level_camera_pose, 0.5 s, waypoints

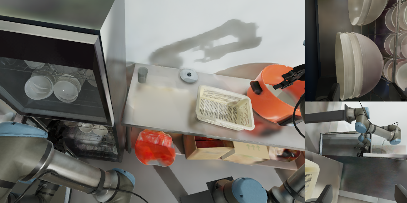R 670 514 509, -90 33 -29, -31 -94 -10, 88. L -437 868 406, 8 31 95, -2 95 -31, 73. Camera 939, 9 82 57, 99 -10 0
R667628377410533471469406490088 L391717351508531595498595469073

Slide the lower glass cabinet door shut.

R667629377 L387715348507540591509591460072
